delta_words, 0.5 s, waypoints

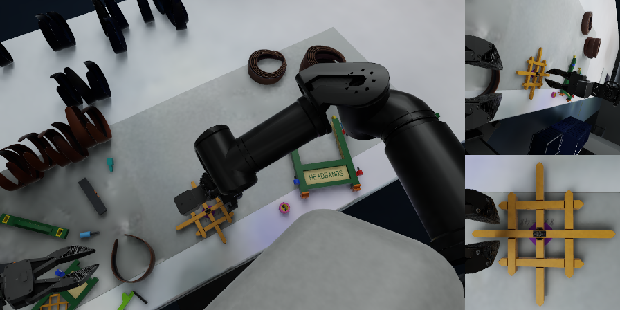R -16 844 196, 1 100 0, -50 0 86, 25. L -336 713 21, 83 41 37, 49 -23 -84, 34. Camera 872, 0 93 38, 100 0 0

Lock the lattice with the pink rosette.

R left 1 up 22 away 2 tipaway 0 open 25 L right 0 open 1
